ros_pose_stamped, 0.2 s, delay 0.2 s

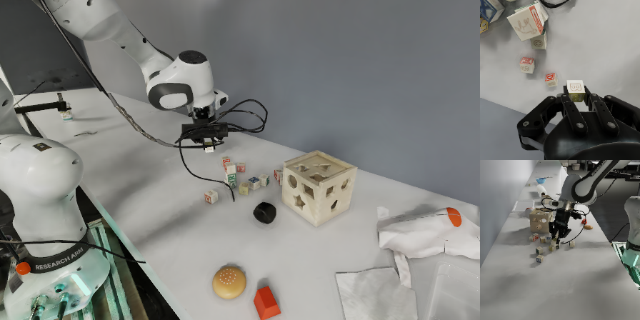R 473 135 119, 24 37 -90, -84 54 -1, 30. Camera 109 -574 460, 51 73 -46, 81 -59 -4
pose: {position: {x: 0.4734, y: 0.1347, z: 0.1191}, orientation: {x: -0.469, y: 0.853, z: 0.106, w: 0.202}}
gripper: {position: 0.0302}

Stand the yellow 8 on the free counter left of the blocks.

pose: {position: {x: 0.4838, y: 0.1961, z: 0.0762}, orientation: {x: -0.619, y: 0.753, z: 0.140, w: 0.173}}
gripper: {position: 0.0000}
